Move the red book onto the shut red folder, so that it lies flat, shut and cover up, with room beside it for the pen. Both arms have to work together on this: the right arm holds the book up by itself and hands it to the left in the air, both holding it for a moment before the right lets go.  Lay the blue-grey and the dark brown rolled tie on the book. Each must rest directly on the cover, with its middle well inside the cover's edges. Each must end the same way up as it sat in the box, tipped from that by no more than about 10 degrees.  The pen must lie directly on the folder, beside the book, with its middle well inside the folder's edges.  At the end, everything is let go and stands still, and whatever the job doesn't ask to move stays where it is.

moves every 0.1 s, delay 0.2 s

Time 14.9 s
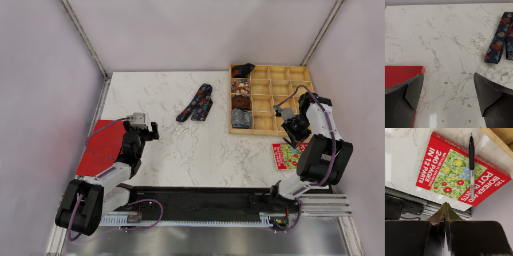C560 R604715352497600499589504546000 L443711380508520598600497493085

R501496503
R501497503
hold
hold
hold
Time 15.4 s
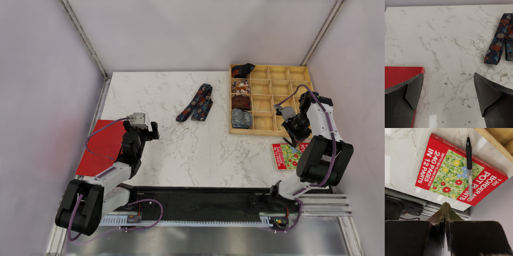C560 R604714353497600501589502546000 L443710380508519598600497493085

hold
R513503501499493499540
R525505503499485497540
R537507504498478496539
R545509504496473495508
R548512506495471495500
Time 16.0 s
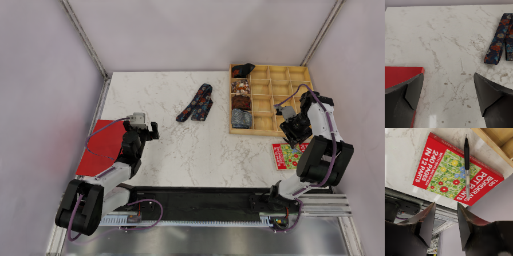C560 R607714353499600501585500552040 L443710380508519598600497493085

R548513508496469494500
R547515509497468494500
R548517509497468494500
R548520510497468494500
R548523510496469494500
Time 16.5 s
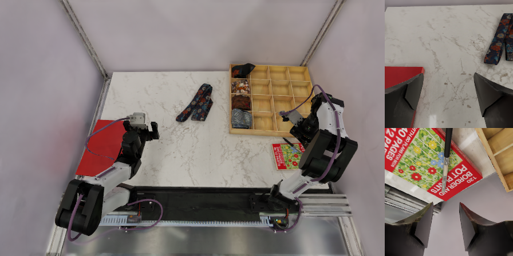C560 R621716354504600498568499574044 L443710380508519598600497493085

R546525510496470494500
R544527509496471495500
R532522506497478496500
R526525503497481497500
R520527501497484497500
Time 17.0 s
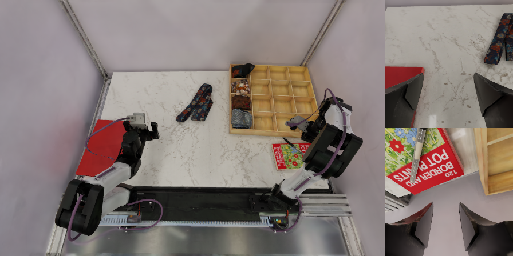C560 R636722356511599499542496591044 L443710380508519598600497493085

R515528498496487499500
R511531495495491500500
R508530494495493500500
R505529494496494500500
R504527492496496501500
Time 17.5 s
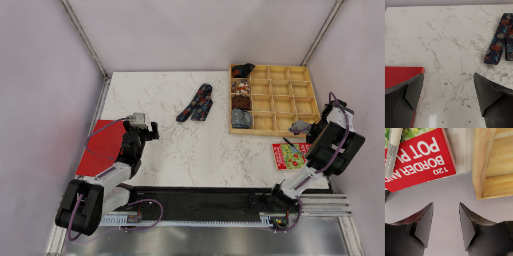C560 R642726359514599501528495596044 L443710380508519598600497493085

R504525492496497501500
R504524491496498501500
R503526490496498501500
R502526490495498502500
R501524490495499502500
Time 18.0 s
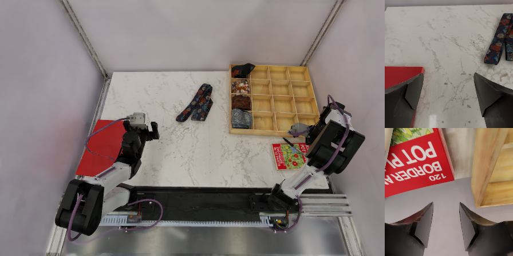C560 R643730359515599502524494597044 L443710380508519598600497493085

R501521490495499501500
R501518489496499501500
R501516489496499501500
R500515489496499502500
R500515489496499502500
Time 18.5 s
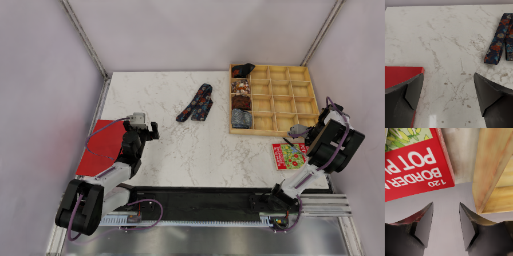C560 R643733360516599502523495597044 L443710380508519598600497493085

R500515489496499502500
R500514490496499502500
R500510493497499501500
R500504498
hold
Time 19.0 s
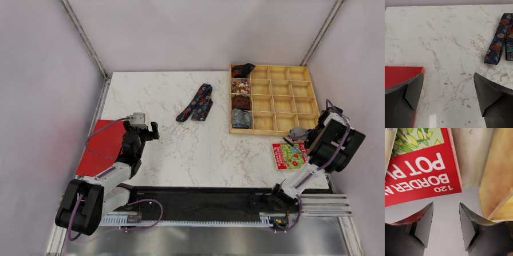C560 R643737357514599499523498597044 L443710380508519598600497493085

hold
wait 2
R498492502500501500494
R496485505500501500494
R498485499500501501495
R501485495501502502500
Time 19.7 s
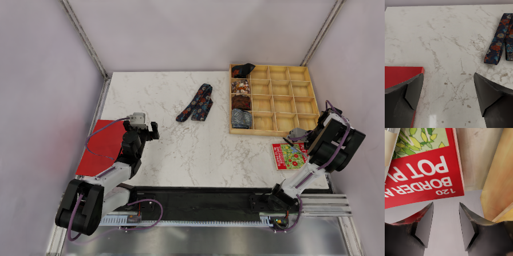C560 R643737357514599498522498597041 L443710380508519598600497493085

R502492495
R501498497
R498499500
R494500501502499500500
R490500501502498500500
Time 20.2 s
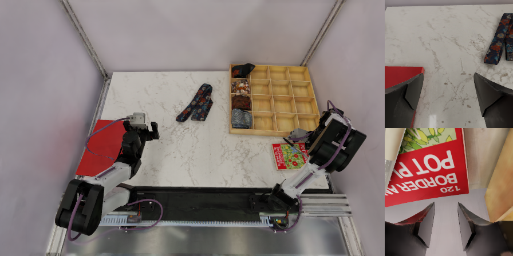C560 R643737355513599496524500597039 L443710380508519598600497493085

R489497502503497500500
R488494503503497500500
R485492505504496500500
R481492505503495500500
R477493505503494501500
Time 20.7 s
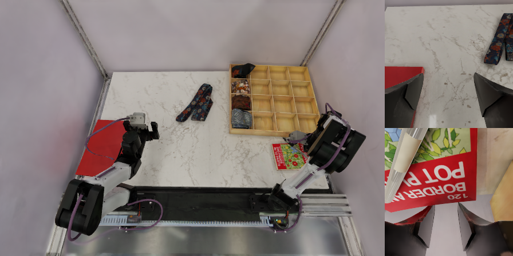C560 R642739353513599496523501597039 L443710380508519598600497493085

R473494504502493501500 L508500497499508503460
R471495503502493502500 L516499495498516505460
R468496502502492502500 L523498492497523508461
R466497501502492503500 L528497491498528509488
R463498500502491503500 L531498489497530510493
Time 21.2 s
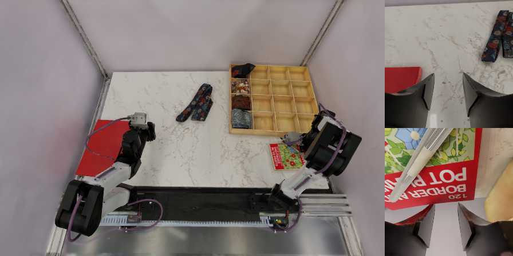C560 R637737354516599498517499599039 L445710380513521597599498487045

R460499500501491504500 L532502487496532511500
R458500498501490505500 L533503486496533511500
R456501497500490506500 L533503485497533511500
R453502494500491508500 L533504484497533510500
R451502493500491510500 L533506483497533510500
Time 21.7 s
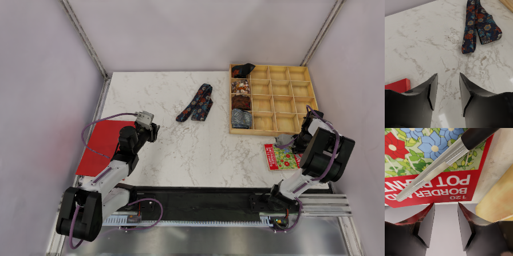C560 R627736354519598501505498600039 L454708378540525588590506457035

R451502490500494511500 L532509483496533510500
R451503488499498511500 L531510482496533510500
R451503486498500511500 L530510482496533510500
R451503485498502511500 L530509481496533510500
R451503483498503512500 L531509479496533510500
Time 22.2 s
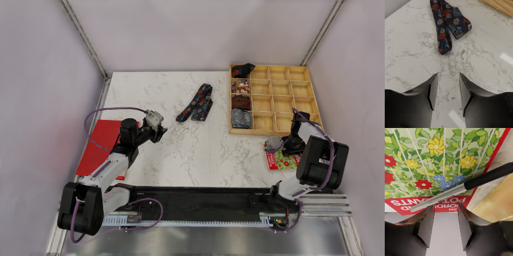C560 R614736354515599504493497600039 L464708374565533568569513429035

R451503482497504512500 L530510478496533509500
R451504481497504512500 L532510475496534509500
R452504481496504512500 L532511474495534509500
R452504480496504512500 L531511473495534509500
R452504480496504513500 L530510472494534508500
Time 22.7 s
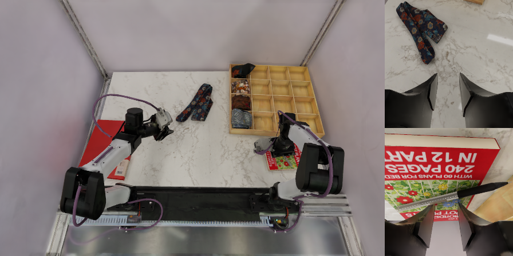C560 R600735352509599505492496600039 L473709372579544544540518410035

R452504479496504512500 L529511471494534508500
R451504479496504511500 L528511469493534508500
R451505479495505510500 L527511468493534507500
R452505478495505509500 L526511467492534507500
R453505478495506508500 L525511466492533507500
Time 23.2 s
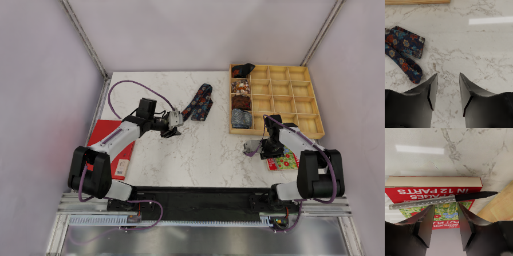C560 R586735350504600506490495599039 L483710370582555514504519402035

R453505478495506508500 L524511465491533507500
R453505478495507508500 L523510465491533507500
R454505479495508508500 L521509465490533507500
R460504481496509506500 L519508465490531507500
R466503485496509504500 L515508465490528507500
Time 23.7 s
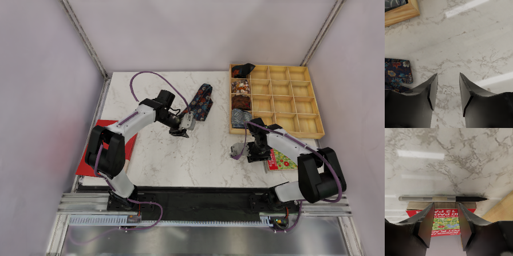C560 R571736347501600505490495599039 L493713366575564484467515407035

R472501489497508503500 L509507467490523506500
R475499492498507503500 L505506469491521507500
R477497496500506504500 L503506472491518507500
R477495500501506504500 L503505473492517507500
R478494502501505504500 L502505474492516507500
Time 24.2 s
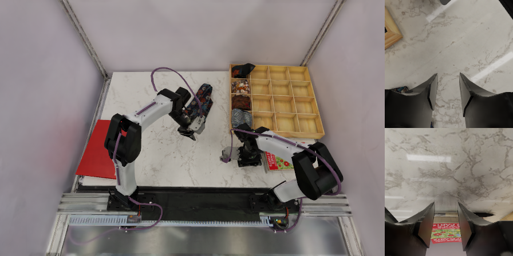C560 R562738341501600500495500600039 L501715362563568462441509419035

R480494503501504504500 L499504476492512506500
R481495503501503504500 L495503478492508505500
R481495502501503504500 L493502479492505504500
R480495502501503504500 L493501481493504504500
R482495503501503504500 L494501482493503503500
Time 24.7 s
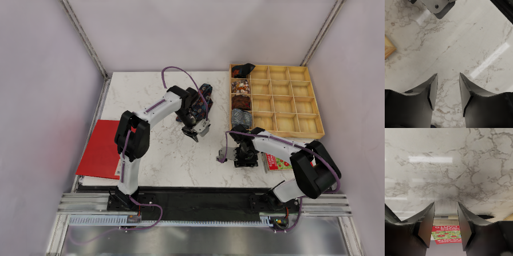C560 R559738340501600500498500600039 L504716360555570454431506428035

R485495504501502504500 L495501483493503503500
R487495504501502504500 L496502485494502503500
R487495504501502504500 L497502488495502502500
R487495504501502504500 L498501492496501501500
R487495505501501504500 L498501495
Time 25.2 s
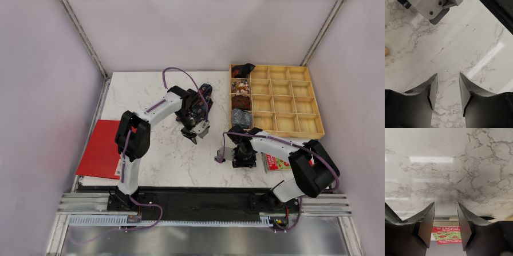C560 R557738340501600500499500600039 L502716357552569450429502430035

R489495504501501504500 L499501498
R493497501
R497499499
hold
hold
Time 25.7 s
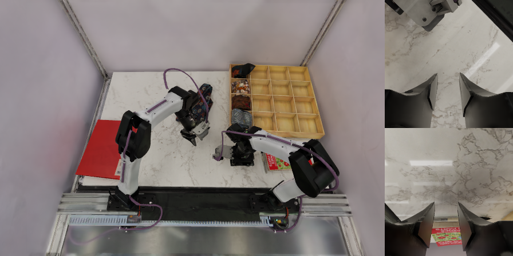C560 R554737341498600501500499600039 L502716356550569448428499430035

hold
hold
R505487501502505500461 L501500502499491501540
R509475502503511501461 L500499503498484503540
R518467503505518502474 L500498506499477504538
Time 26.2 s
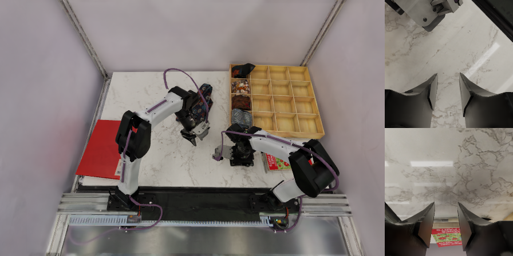C560 R554737341497600501501499600033 L502716355550569447428499430040

R526465503506522502500 L502489511502473503511
R538474502505526501500 L504482515505470502507
R543482500503527500500 L505481517505469503500
R546488502503528499500 L505485518504469504500
R546490502504528499500 L503488520504469505500
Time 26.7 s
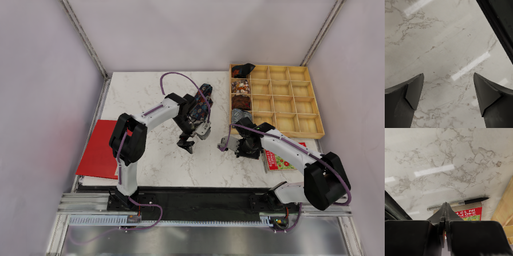C560 R559727344493599510522491597000 L500719353556570455447488416084

R546492501504527500500 L502490521505468506500
R547494500504527500500 L502489520505468506500
R549498500503526500500 L503488521506468506500
R550502499503525500500 L504487521506468506500
R550504499503524500500 L504488521506468506500
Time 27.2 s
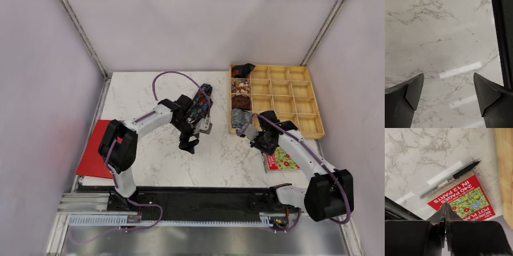C560 R575721347495598521555485582000 L499719354562574473480482404084

R548505501504522501500 L503488521506468506500
R547505504505521502500 L502489521507467506500
R546506506506520502500 L502489521507467506500
R546506507506520502500 L502489521507467505500
R546506509506520502500 L503488522508467505500
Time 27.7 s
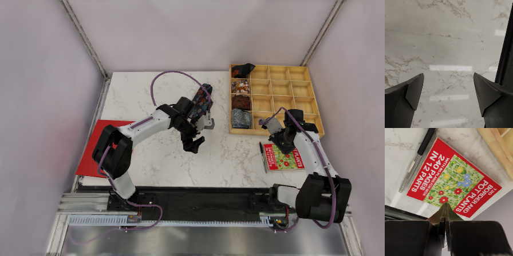C560 R594720348502596526580483557000 L499719356559580491513479403084

R546505511506520502500 L502488522508466505500
R548501514507520501500 L502487522508466504500
R549499516509520501500 L502486522509466504500
R550500516509520500500 L501486522509466504500
R548505514508518500500 L501486522509466504500
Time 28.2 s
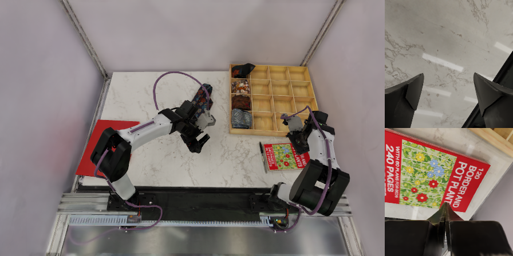C560 R611723349507595529594484531000 L499721357550587507546481413084

R547509513507516500500 L501486522509465504500
R543514512507513500500 L501485523509465504500
R538516511506510500500 L502485523509467504500
R528512510506507499500 L502484522509473502500
R521512510505504498500 L503486522509475502500
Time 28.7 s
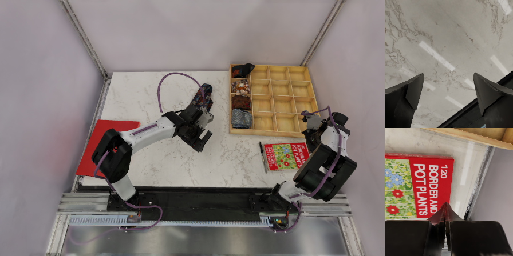C560 R627726351511594532598485510000 L498722358536591521573486433084

R517511509505503497500 L501489521508476503500
R515513506504503498500 L502489520508477503500
R512513502503503499500 L503488519508482502500
R508514499 L503487519508483502500
R505515497 L503487519509484502500
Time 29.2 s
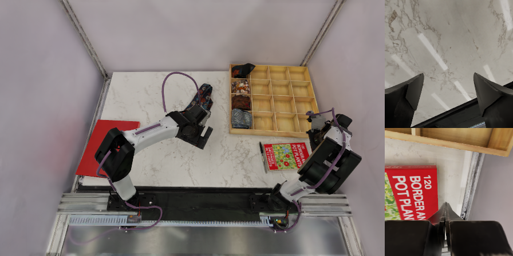C560 R633730354514593535598483505000 L498722359525593528587491452084

R503517496 L503487519509483502500
R502519495 L503488517509484502500
R502518494 L502487517509484502500
R502515494 L502488519508480503500
R502512494 L502488519508475504500
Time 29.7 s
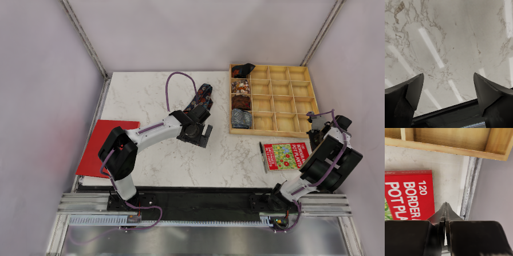C560 R634733355515592537598483504000 L497723360518594530593494464084

R502510494 L502488519508479504500
R501510494 L501489517509484503500
R501510493 L499488515509490502500
R500509494 L500487516510493501500
R501505497 L502487516510495500500
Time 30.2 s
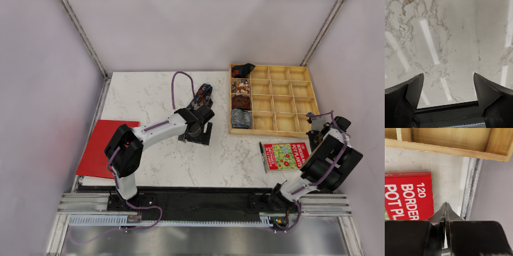C560 R635735354515592537598483504000 L498723361508595531598498481084

L503486517511495500500
L503487516510496500500
L503489513508497500500
L502493510506498500500
L501496507504499499500
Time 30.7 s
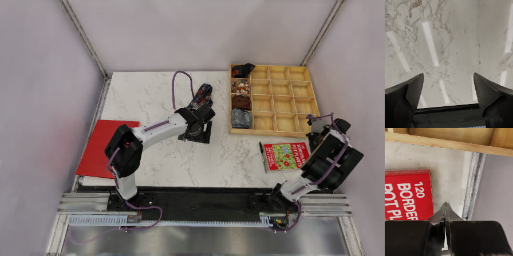C560 R635736353515592536599483503000 L498721363506593535599500485084

L501498504
L501499501
hold
L499499498
L498500498
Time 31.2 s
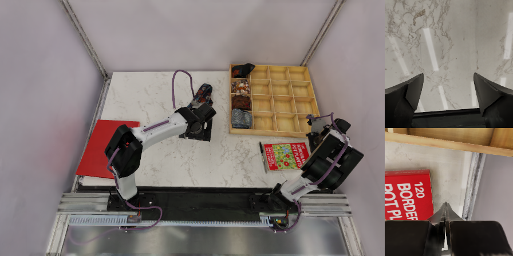C560 R635736353515592536599483503000 L498720365505592540599500487084

L498500497
L498500497
L498500497
L498500498
L499501498
L500501499
L500502499
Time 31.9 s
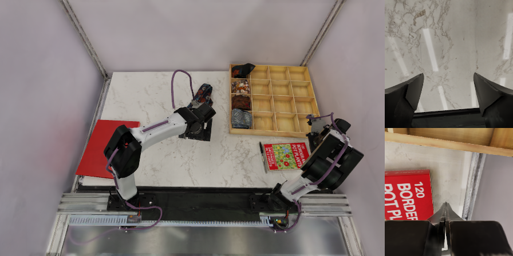C560 R635736353515592536599483503000 L498720365506591540599500487084

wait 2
R497502499499498501500
R496505499499497503500
R492505498499497506500
R489505497498497508500
R486502497498498510500
R485499499499498510500
R484497500500499511500
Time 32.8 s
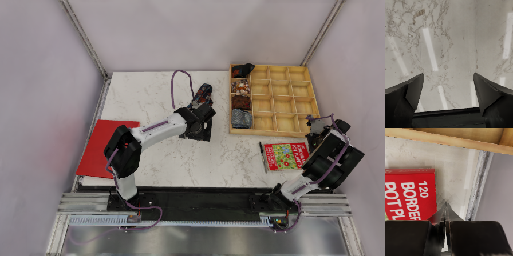C560 R633738352510593536599488504000 L498720365506592540599499487084

R482496501500499512500
R477496500499499515500
R473496500499499517500
R468496499498499519500
R465496498498500521500
